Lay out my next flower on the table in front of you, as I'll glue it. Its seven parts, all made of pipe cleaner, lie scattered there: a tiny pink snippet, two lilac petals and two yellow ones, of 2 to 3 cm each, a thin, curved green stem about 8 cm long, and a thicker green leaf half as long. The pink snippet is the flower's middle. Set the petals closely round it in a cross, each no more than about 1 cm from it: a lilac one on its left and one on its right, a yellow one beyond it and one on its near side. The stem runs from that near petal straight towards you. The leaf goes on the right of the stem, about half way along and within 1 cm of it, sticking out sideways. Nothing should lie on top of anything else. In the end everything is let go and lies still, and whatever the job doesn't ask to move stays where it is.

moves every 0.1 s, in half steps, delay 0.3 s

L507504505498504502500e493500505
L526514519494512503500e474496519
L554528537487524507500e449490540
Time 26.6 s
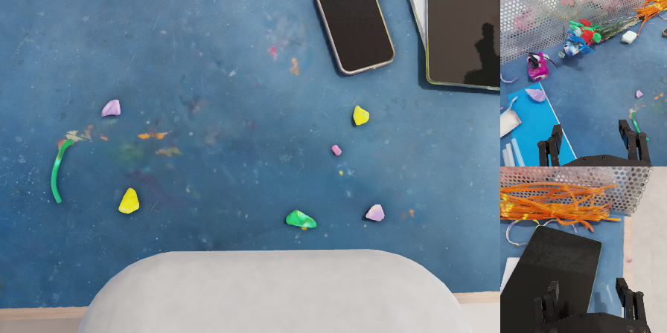C581 R584688340478557579597501526073e581680216 L395658286530559575593501463072e406649171

L577540545480532514500e430484562
L591548545474540519500e418474581
L594554537471544527500e414460597
L584560524470544535500e419446603
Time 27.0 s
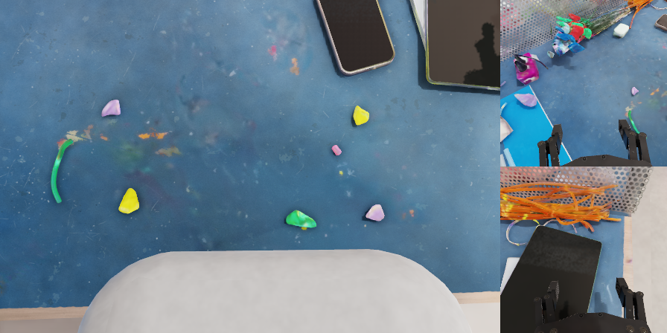C581 R584688340478557579597501526073e581680216 L401662290534565568588502453072e400647176

L567560510471542541500e429436604
L544556499473536545500e442428602
L521548492475530543500e457426592
L505536489481524540500e471432575
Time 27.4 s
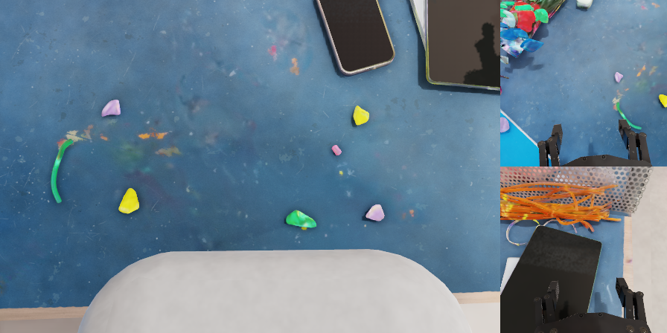C581 R584688340478557579597501526073e581680216 L417673297534584542571507430072e384639194

L493524491486518533500e483446556
L495514493492512519500e492466533
L496506498497504508500e496484514
hold
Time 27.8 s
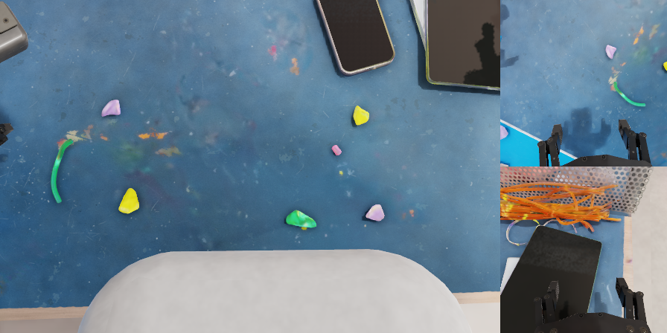C581 R584688340478557579597501526073e581680216 L420682296513596524553513417072e376626211

hold
hold
hold
L502500498e500498502
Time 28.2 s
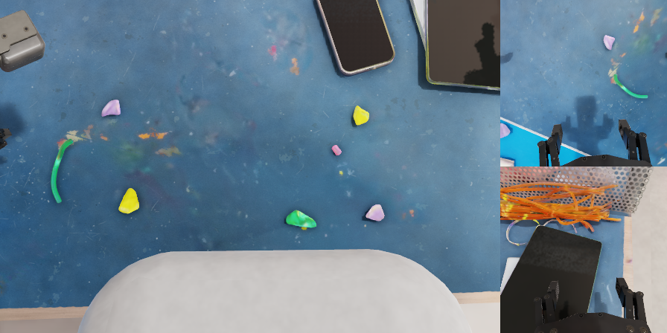C581 R584688340478557579597501526073e581680216 L419683295508597521550514415072e375622214

L504502498e500500502
L504506498498500498500e500504502
L506508501e502508502
L508510501498500496500e502512502
L510512503499500494500e502514502
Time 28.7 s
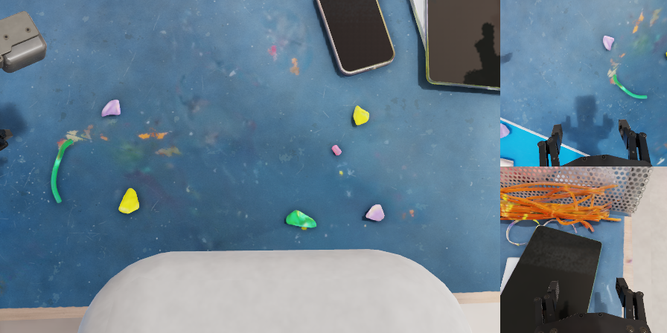C581 R584688340478557579597501526073e581680216 L420684295508597521550514414072e375623214

L514516504497500492500e502516504
L518518504497500492500e503518508
L522518505497502492500e503520510
L526518505497504492500e503520512
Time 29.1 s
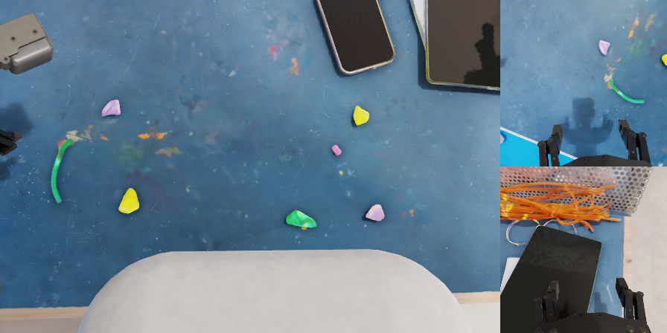C581 R584688340478557579597501526073e581680216 L422686295512597519550511414072e375625215

L529518507497504492500e504522517
L533520508497506492500e504522519
L535520508497508492500e505520523
L539518509497508492500e505518525
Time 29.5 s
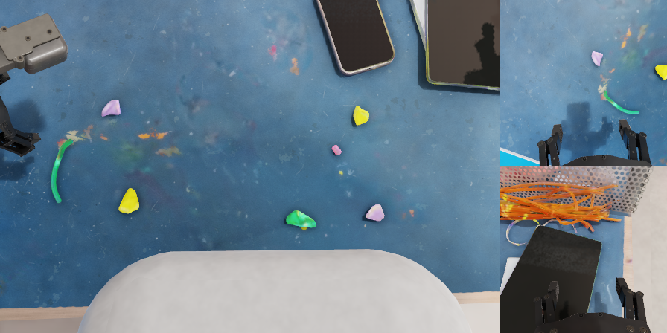C581 R584688340478557579597501526073e581680216 L427690295517597516548506413072e376628218

L541518511499510494500e506518531
L543518511499512494500e506514535
L543516509496512496500e506510537
L541516509496514498500e507508541
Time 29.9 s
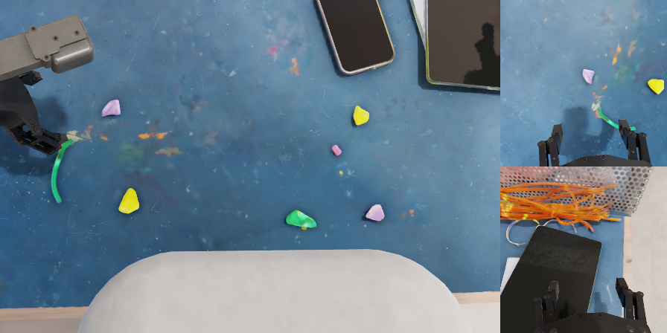C581 R584688340478557579597501526073e581680216 L435693296523596513543502410072e377632223

L537514508498514500500e507504541
L533514508498514502500e507498541
L529512507498516504500e507492543
L525512509500516504500e507488543
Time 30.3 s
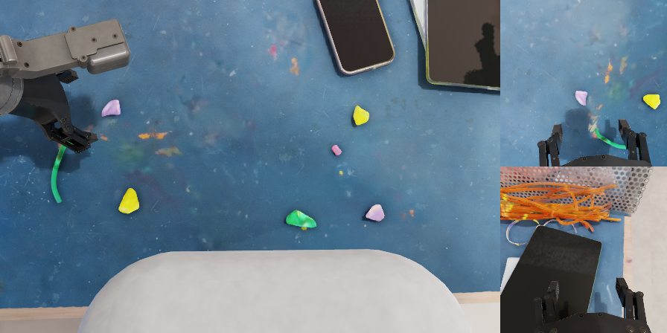C581 R584688340478557579597501526073e581680216 L443697298527596508534499406072e378634230

L519512508499514506500e507484539
L511512507499514508500e507482539
L505510509499512510500e508480537
L499508510501510510500e506478533
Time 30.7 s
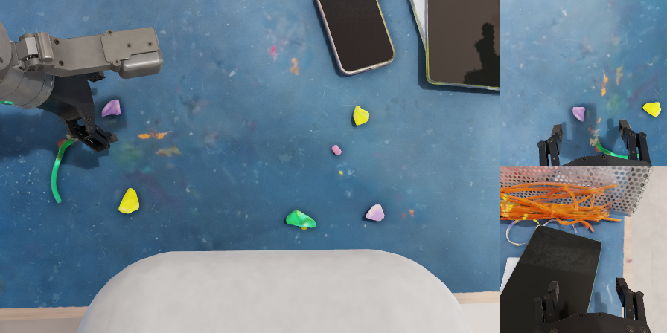C581 R584688340478557579597501526073e581680216 L449700298525597504524498403072e379632238

L493508509501510510500e507476529
L489508509499510510500e505476527
L487506509499508510500e505476525
L487504509501506510500e506478521
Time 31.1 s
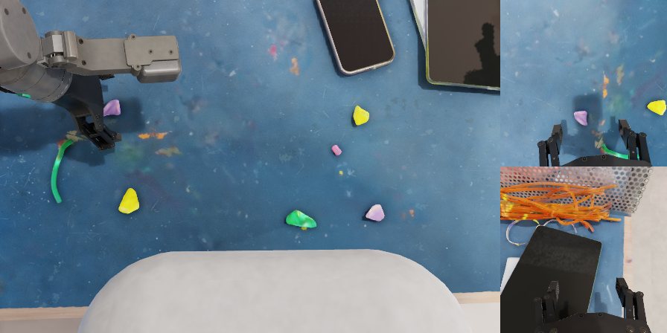C581 R584688340478557579597501526073e581680216 L450702299519598502516499401072e381628245

L487504509501504510500e504480517
L487502509501502508500e505484513
L489502507e503488508
L493502505500502502500e502494504
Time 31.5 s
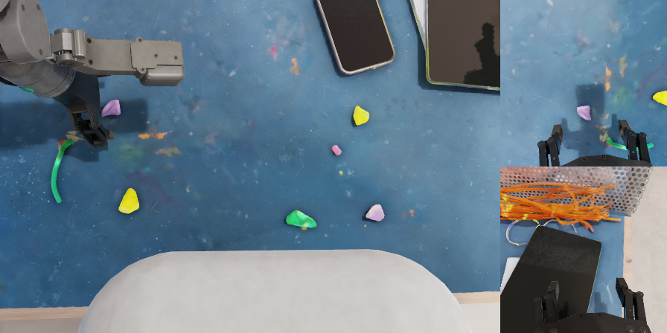C581 R584688340478557579597501526073e581680216 L447703300512599501510499401072e381624249

L496500504e502498504
hold
hold
hold
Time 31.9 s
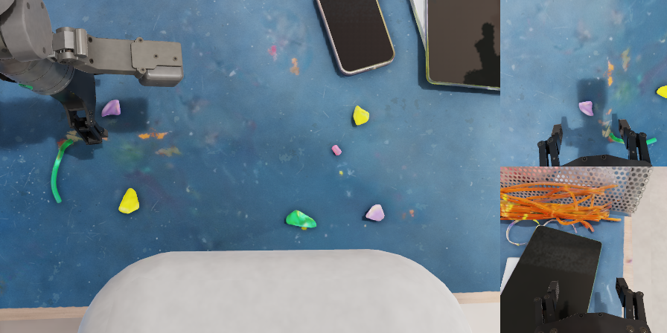C581 R584688340478557579597501526073e581680216 L446703301509600501509500400072e382621250

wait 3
L504512500500500500494
L508524501500500500494
L508526499500500500488
L506528499500498500488
L506528499498498500488
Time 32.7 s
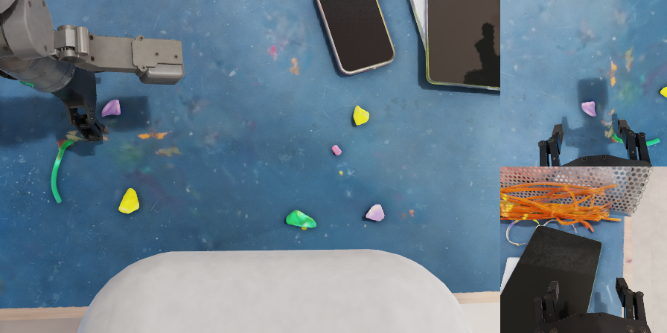C581 R584688340478557579597501526073e581680216 L446704302509600501509500400069e382622251

L504520496498500502488e505498511
L502518498500500500488e503494508
L498520500500500500488
L498516500500500500488
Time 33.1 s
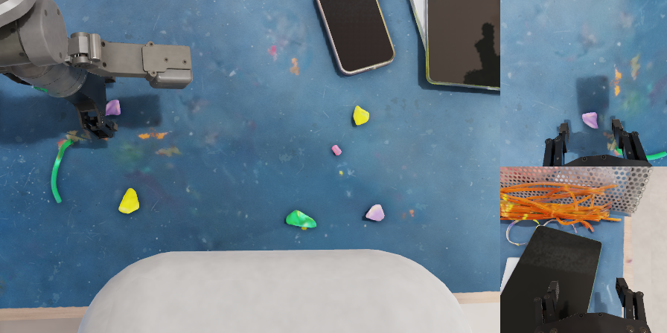C581 R584688340478557579597501526073e581680216 L447709302509600501509500400054e383624252

L500512498498500500488
L500512498498500500488
L500508498500500500488
L500504496500500500488
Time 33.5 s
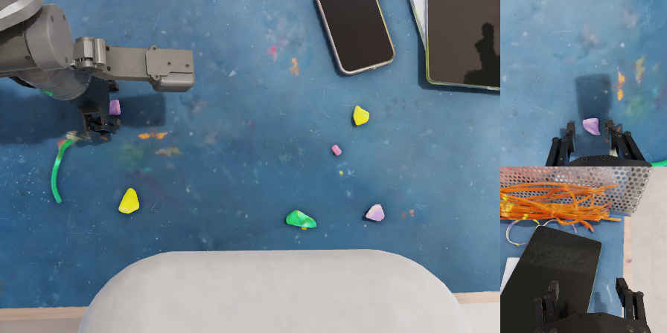C581 R584688340478557579597501526073e581680216 L447713302509600501509500400038e384624253

L500502496500500500488
L500500496498500500488
L500500496498500500489
L500500498500500500490
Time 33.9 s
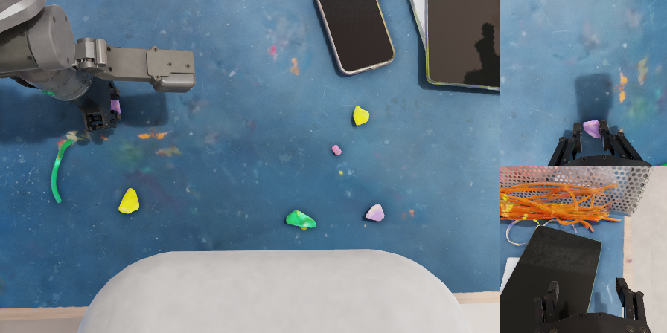C581 R584688340478557579597501526073e581680216 L447714302509600501509500400021e384624253

L500500500500500500494
L500500498500500500494
L500488498500500500494
L500476498500500500504
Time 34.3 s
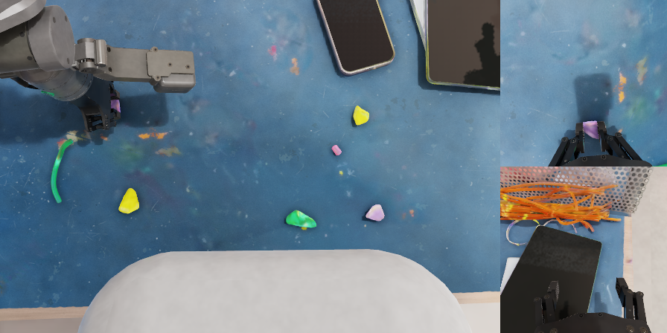C581 R584688340478557579597501526073e581680216 L447714302509600501509500400018e384624253

L500476502
L504476504
L508472501
L510468501
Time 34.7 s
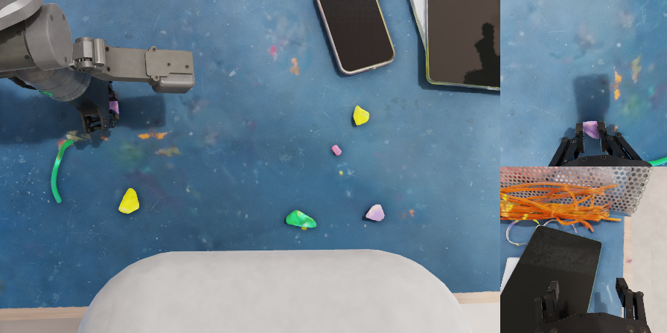C581 R584688340478557579597501526073e581680216 L447711301509600500509499400018e384623253

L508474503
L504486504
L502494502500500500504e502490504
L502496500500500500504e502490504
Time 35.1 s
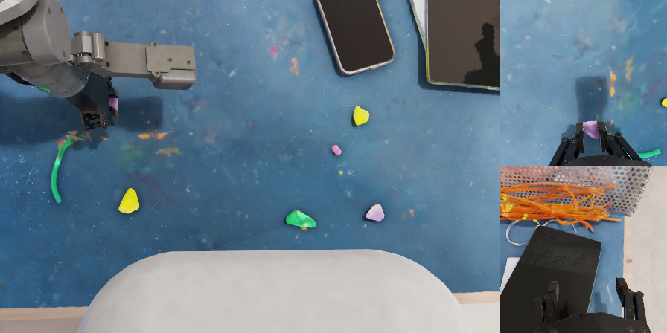C581 R584688340478557579597501526073e581680216 L449707301509600500509499400016e383622253

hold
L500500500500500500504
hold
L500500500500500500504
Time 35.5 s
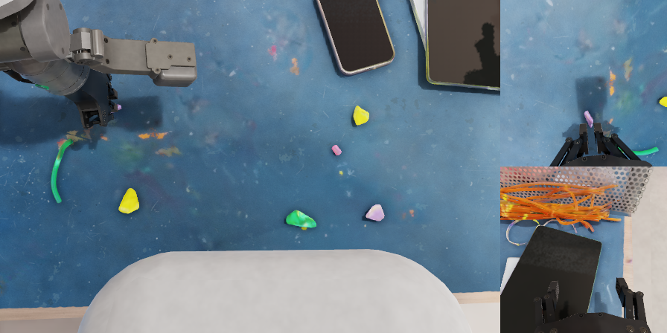C581 R584688340478557579597501526073e581680216 L449705301509600500510500400008e383620254

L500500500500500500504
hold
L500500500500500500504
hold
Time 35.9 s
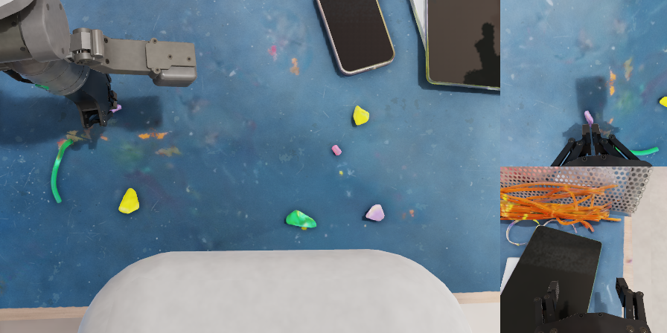C581 R584688340478557579597501526073e581680216 L449705301509600500510500400002e383620254

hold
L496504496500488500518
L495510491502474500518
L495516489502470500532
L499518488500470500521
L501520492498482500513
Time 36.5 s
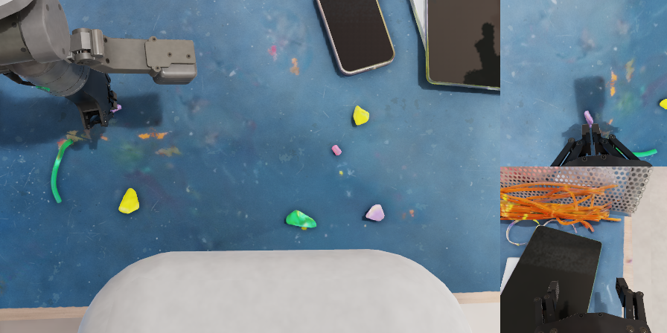C581 R584688340478557579597501526073e581680216 L448706301509600501516500401009e383621253

L498522496
L498522498
L499514492
L501508488
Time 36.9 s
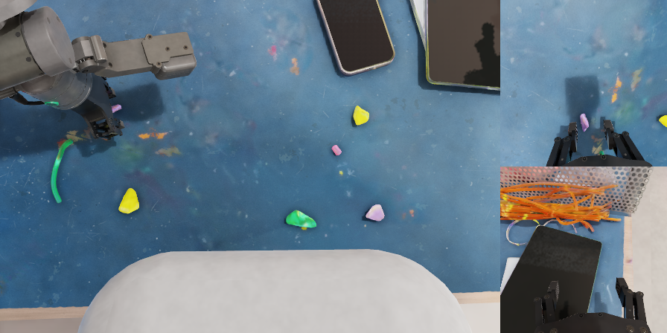C581 R584688340478557579597501526073e581680216 L449709299508600503531501405035e383624252

L503504490e498490500
L501500490e498486500
L501498490
L501498490
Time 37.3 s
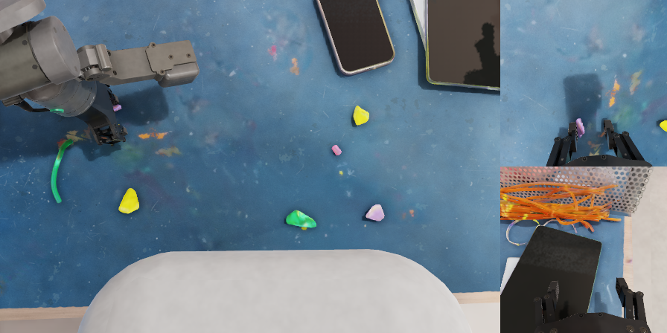C581 R584688340478557579597501526073e581680216 L449712298508600503531500405035e383625252

L498492496
L496482504
L494476513
L492474517
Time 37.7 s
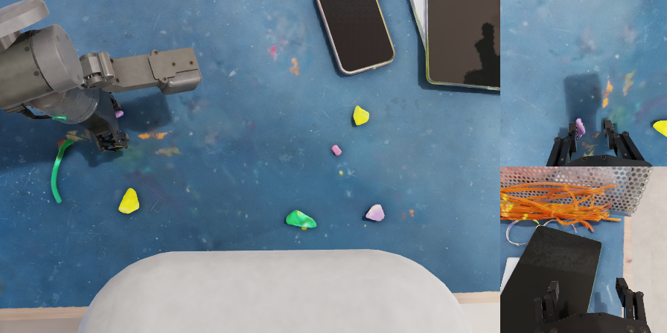C581 R584688340478557579597501526073e581680216 L450711296508600502531500405035e383623252

L492480517e501472506
L493490511e501478506
L493498507
L498500504
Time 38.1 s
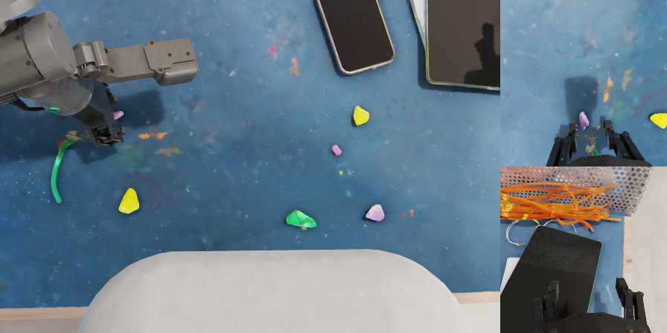C581 R584688340478557579597501526073e581680216 L449707297509600502531499405035e383621252

hold
L498500504
L498500504
hold
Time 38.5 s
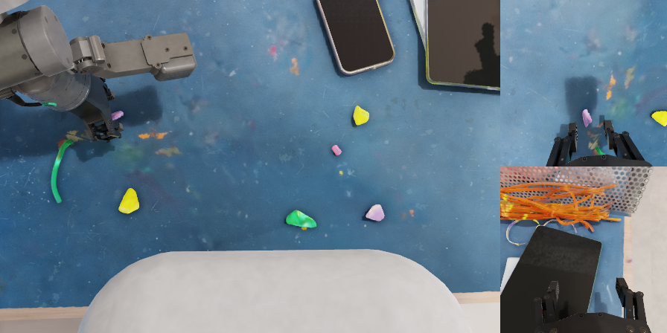C581 R584688340478557579597501526073e581680216 L449706298508600503531500405035e383618253

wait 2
L501510494
L501520488
L504518486
L506516487
L505516489
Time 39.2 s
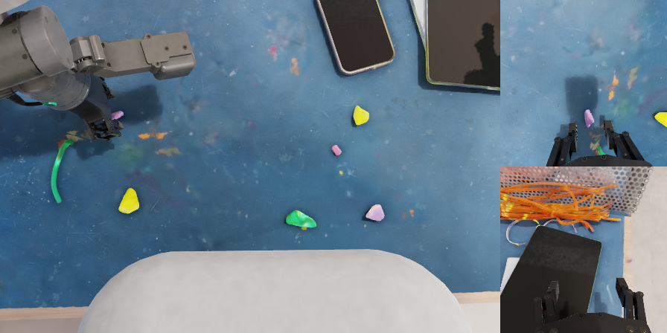C581 R584688340478557579597501526073e581680216 L448708299508600503532501405035e383619253

L508508481e500490500
L509498479e498484500
L504494484
L504496486
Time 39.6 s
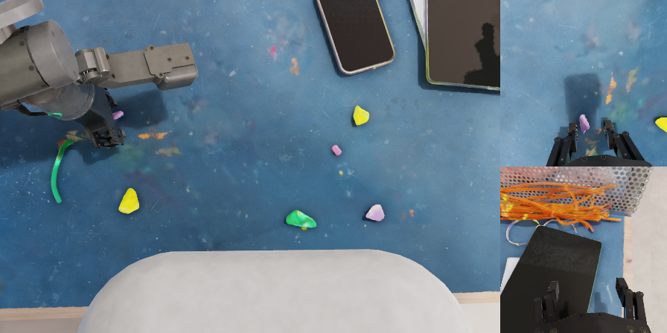C581 R584688340478557579597501526073e581680216 L449711296508600503532500405035e383620253

L506496485
L506496485
L506496485e498486500
L503498488e500480502
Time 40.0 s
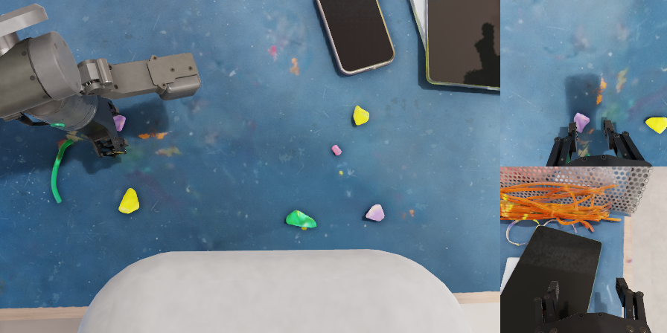C581 R584688340478557579597501526073e581680216 L450710294508600503532500405035e383618252

L500492500
L499484508
L498482516
L493484521
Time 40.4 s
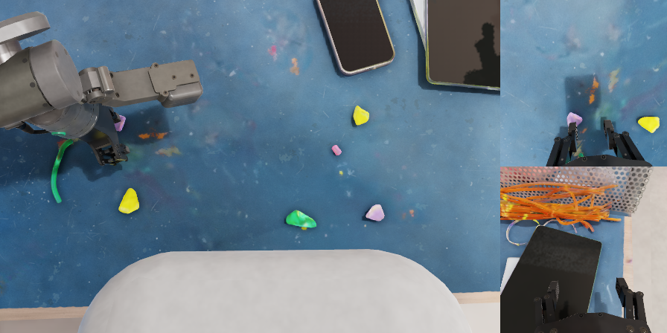C581 R584688340478557579597501526073e581680216 L450710292508600503532500405035e382617252

L494492513e503478506
L497498506e502484504
hold
hold
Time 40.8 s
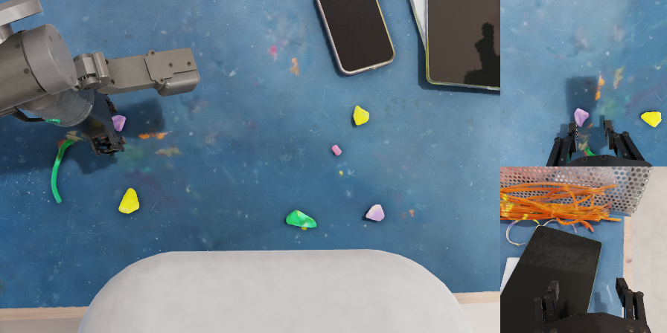C581 R584688340478557579597501526073e581680216 L450707294508600502532500405035e383614253

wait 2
L500510504500494500500
L499520510500486500500
L499524512500484500500
L499526506500490500495
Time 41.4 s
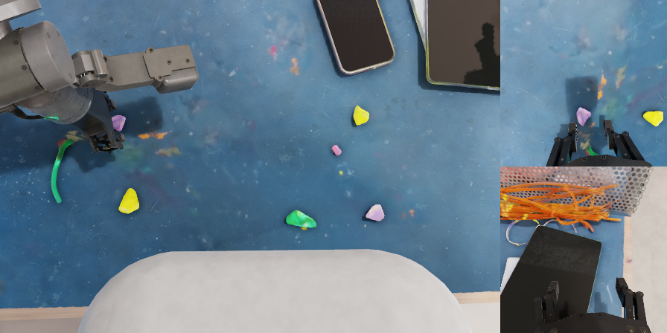C581 R584688340478557579597501526073e581680216 L449707295508600503532500405035e383613254

L500524500500498500495e507490513
L502518498e508480515
L496510502
L498508502
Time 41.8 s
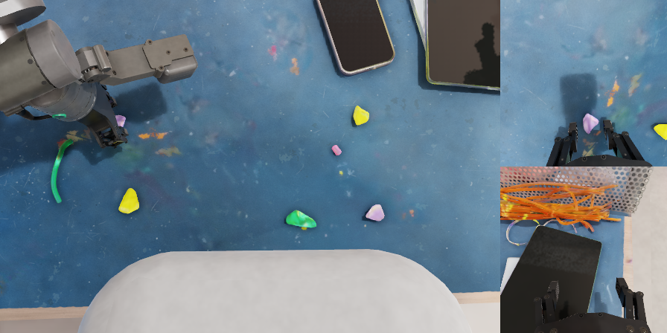C581 R584688340478557579597501526073e581680216 L449711297508600504540500408033e384616255

L500506500500500500494
L500506498498500500494
L500504498498500500488e505484509
L500504498500500500488e505484507
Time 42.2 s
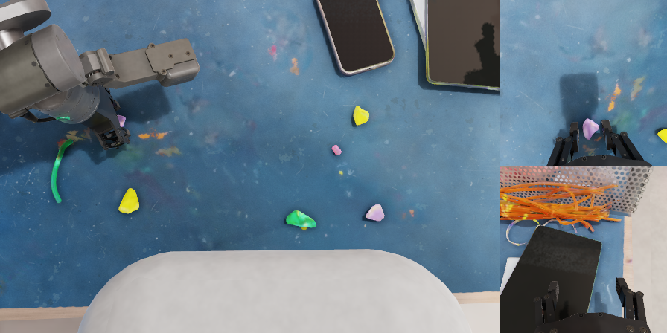C581 R584688340478557579597501526073e581680216 L449713297508600504539501408030e385614257

L496500502502500500488
L500500498500500500489
L500500496500500500494
L500500498500500500494
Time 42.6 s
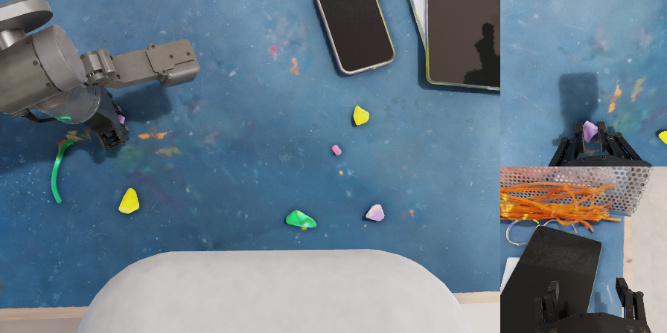C581 R584688340478557579597501526073e581680216 L449714297508600504539500408019e385612258

L502488496500500500494
L500476498500500500504
L502476502
L504476504e504470504
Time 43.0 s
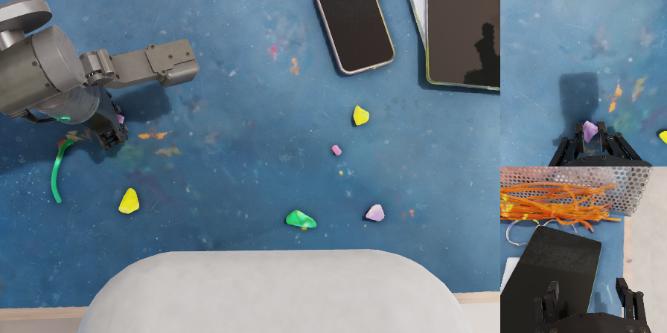C581 R584688340478557579597501526073e581680216 L449714297508600504540500408019e385611257

L508472501e507466507
L508468503
L506476501
L504488500
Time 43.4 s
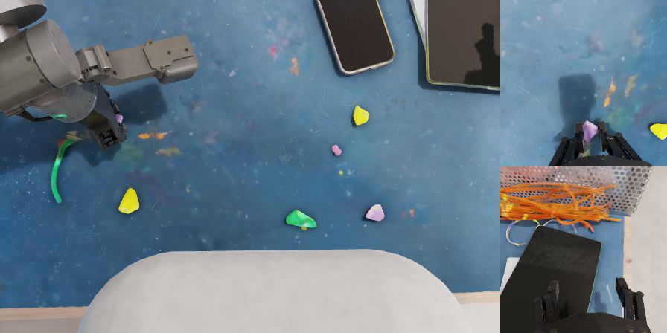C581 R584688340478557579597501526073e581680216 L450709297508600503540500408019e385609257

L502494500e504486504
Le504486504
hold
hold
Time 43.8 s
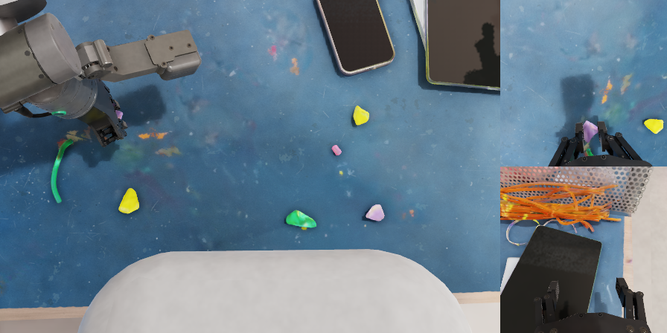C581 R584688340478557579597501526073e581680216 L451706297508600504540500408019e386606257

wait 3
L508500503e507498509
L525500511500508502500e519494528
L546498520502516502500e540488551
L572498525502522502500e560484570
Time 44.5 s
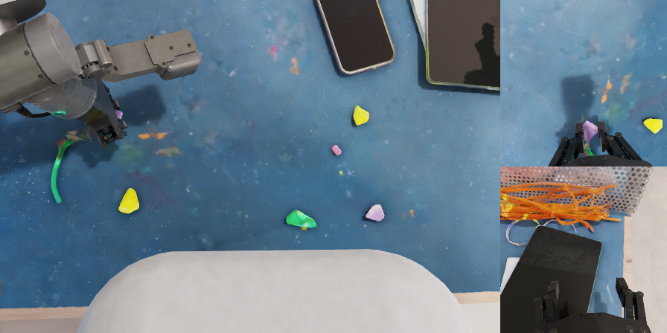C581 R584688340478557579597501526073e581680216 L451705296508600504540500408019e387604259

L596498523502526504500e581484582
L619500518502530502500e600488588
L635502502502532500500e615490582
L643504487500532500500e624494573
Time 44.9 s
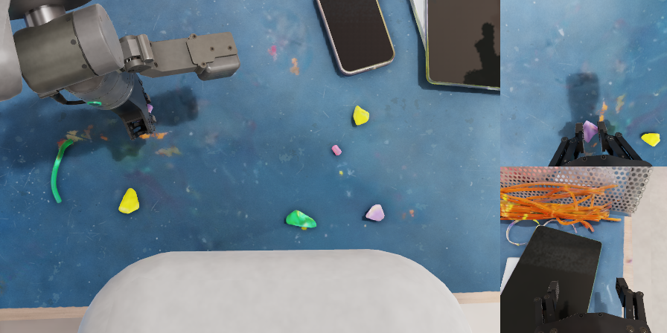C581 R584688340478557579597501526073e581680216 L462705299507600503528501404019e396602268

L642504471500534500500e628498559
L633506461500530498500e620502544
L616506455498524498500e603504528
L589504462498518498500e580504518
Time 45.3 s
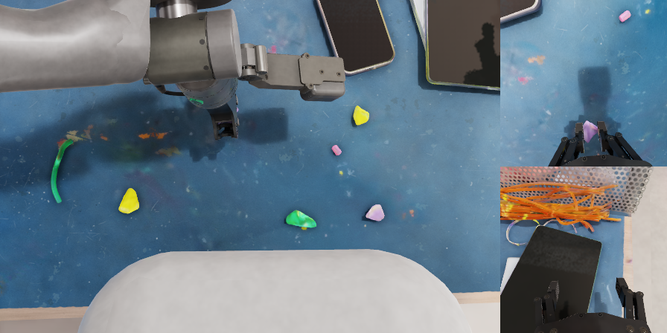C581 R584688340478557579597501526073e581680216 L489706298507600502506501400019e418600284

L553502476498512498500e549502508
L521500492e520502502
L506500503
L501500506
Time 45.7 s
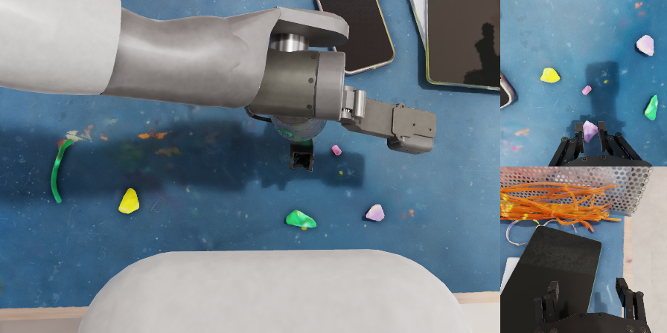C581 R584688340478557579597501526073e581680216 L510707289508600499489500401019e437600290

L499500506
L500500504
L500500504
hold
